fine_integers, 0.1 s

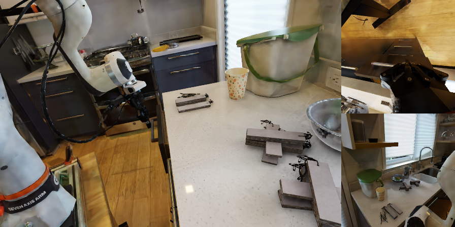R 419 198 -83, 14 -31 -94, 44 87 -22, 0. Camera 241 -516 369, 33 80 -49, 87 -46 -17
41890,19836,-8339,6366,28333,-4042,10

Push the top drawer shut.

44817,18481,-8242,6128,28183,-3809,0
